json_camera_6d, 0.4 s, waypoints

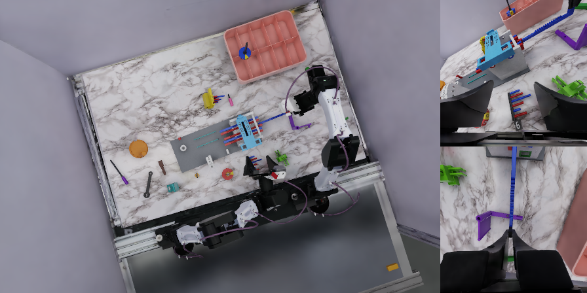R 311 -157 1372, -47 29 83, -44 -90 7, 8. L 160 50 1385, -13 -98 15, 93 -6 36, 89. Camera 1462, 0 -5 -100
{"right": {"position": [0.311, -0.157, 1.372], "rotation": [-0.768, 0.331, -0.548, -0.436, -0.897, 0.069], "gripper": 0.008}, "left": {"position": [0.160, 0.050, 1.385], "rotation": [0.344, -0.190, -0.919, 0.930, -0.064, 0.362], "gripper": 0.089}}

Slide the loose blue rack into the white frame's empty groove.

{"right": {"position": [0.309, -0.159, 1.371], "rotation": [-0.763, 0.324, -0.559, -0.429, -0.901, 0.063], "gripper": 0.000}, "left": {"position": [0.160, 0.050, 1.385], "rotation": [0.345, -0.191, -0.919, 0.930, -0.064, 0.362], "gripper": 0.089}}
